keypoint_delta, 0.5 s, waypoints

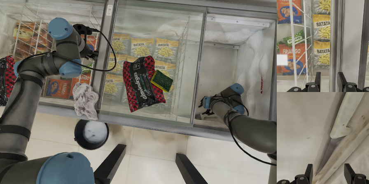R 393 1259 -15, -45 78 -44, 32 -32 -89, 54. L -298 819 261, 0 100 0, 99 0 -13, 31. Camera 1343, -6 99 10, 100 6 0

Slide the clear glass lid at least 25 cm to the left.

R500500500501499495498501503 L502506500496500501504500499
